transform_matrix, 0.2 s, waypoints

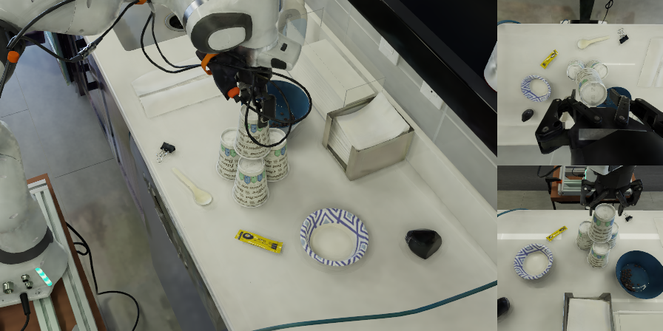R 538 -33 219, 1 0 -100, -1 100 0, 77. Camera 112 -854 1158, 29 57 -77, 90 -44 2
matrix: -1.000 -0.007 0.006 0.538 -0.007 1.000 -0.004 -0.033 -0.006 -0.005 -1.000 0.219; gripper: 0.077

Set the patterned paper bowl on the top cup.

matrix: -0.999 0.026 0.021 0.536 0.026 0.999 0.028 -0.047 -0.021 0.029 -0.999 0.259
